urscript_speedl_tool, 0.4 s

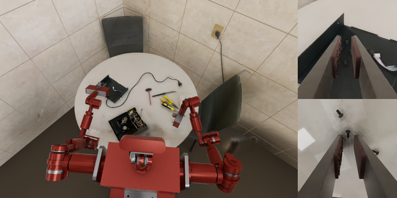R 250 1213 512, 0 100 1, 46 -1 89, 14. L -342 1158 826, 15 52 84, 99 0 -17, 13. Camera 1225, 2 86 51, 100 -3 0

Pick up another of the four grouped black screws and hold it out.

speedl(in_tool([0.002, -0.003, -0.007, 0.00, 0.00, 0.00]), a=5) # right
rq_move(255) # right
speedl(in_tool([0.000, 0.000, 0.000, 0.00, 0.00, 0.00]), a=5) # left
rq_move(225) # left
